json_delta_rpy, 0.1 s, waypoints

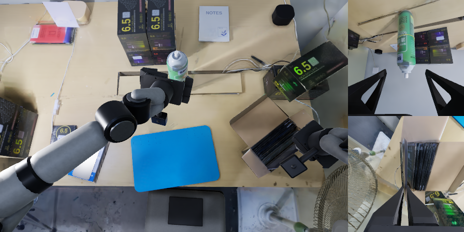R 366 -298 162, 3 -6 -100, 77 64 -2, 7. L 540 77 230, 77 -17 -61, 21 98 0, 89. Camera 267 35 750, 29 5 -96, 6 -100 -4

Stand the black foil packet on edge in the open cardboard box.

{"right": {"position": {"x": 3.1, "y": 2.3, "z": -4.1}, "rotation": {"roll": 2.1, "pitch": 1.6, "yaw": 0.5}, "grip": 0.00}, "left": {"position": {"x": 0.6, "y": -0.3, "z": 0.3}, "rotation": {"roll": -0.6, "pitch": 0.2, "yaw": 0.2}}}
